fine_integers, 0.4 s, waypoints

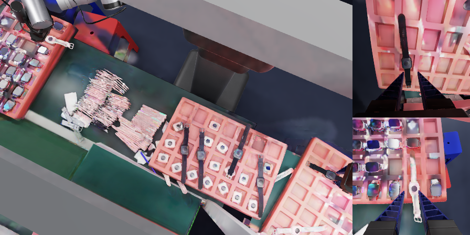R 173 -773 108, 3 -48 -88, -100 -4 -1, 39. L 203 632 69, 3 7 -100, 100 -6 2, 39. Camera 453 14 1086, -19 -9 -98, -42 91 0
17276,-77268,10780,19860,-19100,5196,3884,20266,63214,6888,-22594,-21302,-1056,3910

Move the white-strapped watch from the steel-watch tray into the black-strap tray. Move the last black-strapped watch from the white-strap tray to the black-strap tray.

16145,-77509,9678,19841,-19266,5209,3842,19026,63999,5098,-22395,-21304,-1197,3876
